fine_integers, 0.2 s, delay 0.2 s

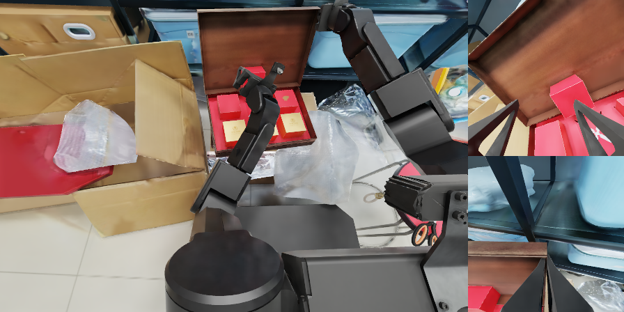R 740 -106 658, 87 20 -45, 17 -98 -9, 3. L 573 119 565, 96 19 -22, 3 -82 -58, 89. Camera 69 194 1091, 38 -2 -93, -2 -100 2
74021,-10594,65802,-25404,-1554,-15402,287,57267,11941,56477,-20730,4654,-15565,8857

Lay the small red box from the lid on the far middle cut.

74029,-10611,65786,-25429,-1535,-15386,0,56275,10723,52943,-21976,1565,-17723,9912
